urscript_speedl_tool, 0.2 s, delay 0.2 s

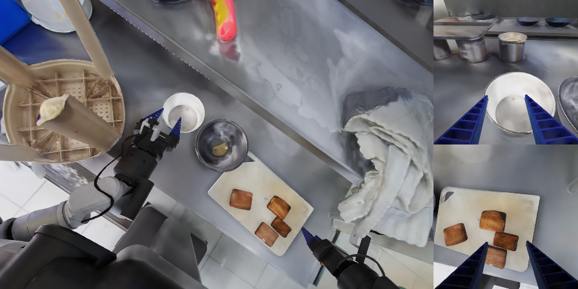R 405 618 -157, 0 88 47, 84 25 -48, 61. L -27 639 200, 43 26 87, 90 0 -44, 58. Camera 760, 18 97 17, 98 -18 0

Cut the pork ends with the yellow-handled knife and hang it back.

speedl(in_tool([-0.008, 0.152, -0.104, -0.19, 0.13, 0.00]), a=5) # right
rq_move(105) # right
speedl(in_tool([0.000, 0.000, 0.000, 0.00, 0.00, 0.00]), a=5) # left
rq_move(110) # left
